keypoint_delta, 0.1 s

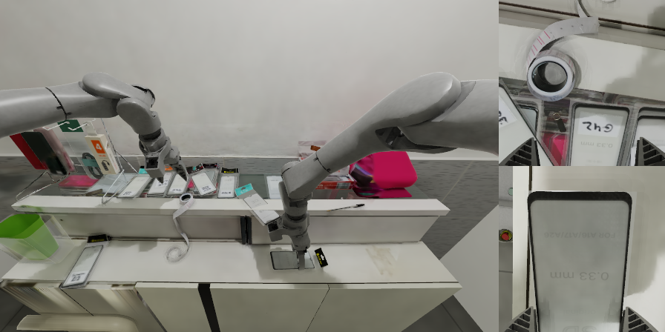R 191 679 390, 18 98 -3, -8 5 100, 70. L -294 437 567, -6 94 34, -99 0 -16, 79. Base. Camera 541, 0 55 83, 100 -1 0

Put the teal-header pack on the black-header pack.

R501532497508499507521494498 L500500500495500499504500501 B500500500
